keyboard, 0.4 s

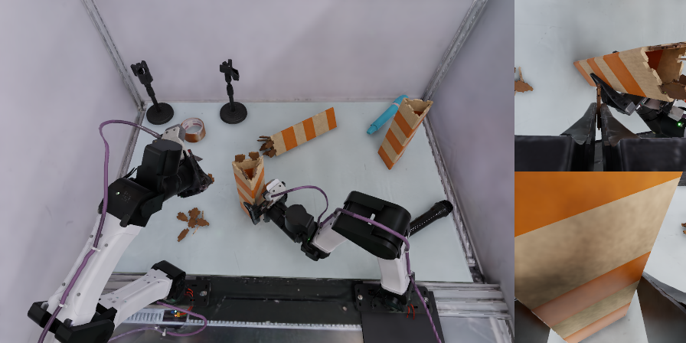R -41 867 458, -66 4 75, 75 -1 66, 73. L -155 677 407, 30 64 71, 90 -43 1, 2. Camera 963, -4 85 53, 100 4 0

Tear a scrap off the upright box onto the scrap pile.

R> d1 x6 L> a53 f99 s8 q3 l1 x2
